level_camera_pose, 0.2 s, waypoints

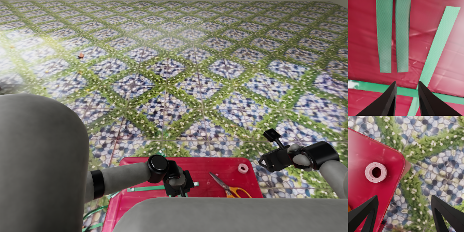R 381 630 359, -17 90 40, 91 -1 41, 65. L 15 694 257, 1 100 0, -95 1 -31, 26. Base. Camera 733, 0 72 69, 100 0 0
R595658340483590540591499541065 L504674314501600500405501469026 B500500500

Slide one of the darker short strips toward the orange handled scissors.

R596657340483590541591499541066 L506675312500600501404500472026 B500501500
